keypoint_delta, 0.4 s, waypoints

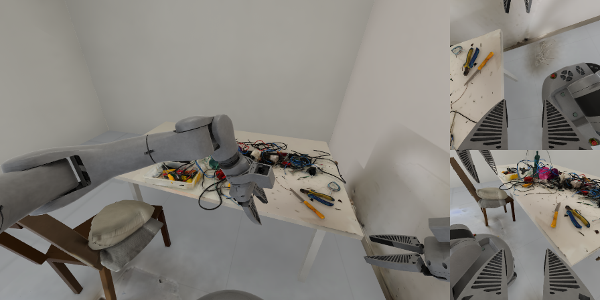R 446 529 330, -56 64 52, 68 0 73, 79. L 119 471 426, 43 90 9, -39 28 -88, 71. Base. Camera 617, 0 49 87, 100 0 0

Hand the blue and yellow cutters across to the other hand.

R500500500497500497503500503 L500500500501498504498501497 B519493511
